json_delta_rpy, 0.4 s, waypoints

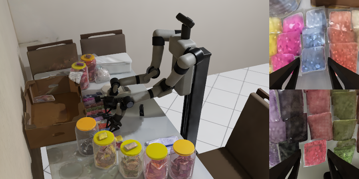R 517 -120 24, 30 -3 -95, -9 -100 0, 51. L 553 86 20, 61 5 -79, 7 -100 0, 54. Camera 858 1512 1342, -27 -78 -56, -95 33 0

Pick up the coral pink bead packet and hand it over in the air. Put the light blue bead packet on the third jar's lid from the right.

{"right": {"position": {"x": -0.4, "y": -0.6, "z": -11.2}, "rotation": {"roll": 0.5, "pitch": 0.0, "yaw": -0.6}, "grip": 0.50}, "left": {"position": {"x": 1.1, "y": 0.0, "z": -6.2}, "rotation": {"roll": -0.3, "pitch": -0.4, "yaw": 0.4}, "grip": 0.55}}
